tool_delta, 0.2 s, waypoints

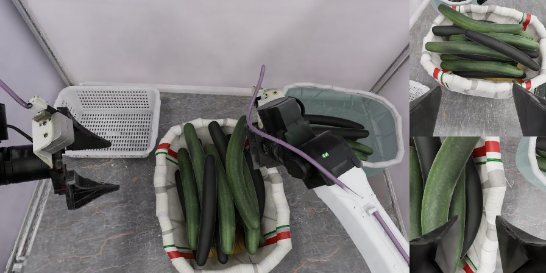R 146 606 297, -11 79 60, 97 -5 24, 44. L -171 474 208, 90 31 29, 32 -2 -95, 87. Camera 888, 1 87 49, 100 -1 0

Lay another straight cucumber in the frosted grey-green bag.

R485478476500500513499 L500500500500500500500
